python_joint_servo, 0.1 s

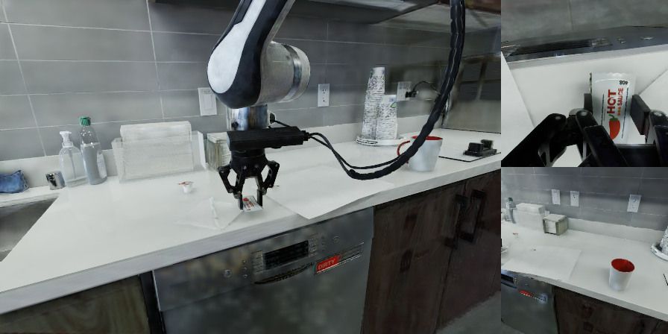R joints 34 10 -11 -129 3 141 26, 495 220 36, -1 0 -100, 9 100 0, 42. Camera 9 390 270, 90 -32 -28, -35 -94 -4
arm.servo_j([0.601, 0.182, -0.186, -2.246, 0.057, 2.464, 0.457])
arm.gripper.move(0.042)

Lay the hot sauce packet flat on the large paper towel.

arm.servo_j([0.604, 0.156, -0.191, -2.268, 0.034, 2.466, 0.473])
arm.gripper.move(0.036)
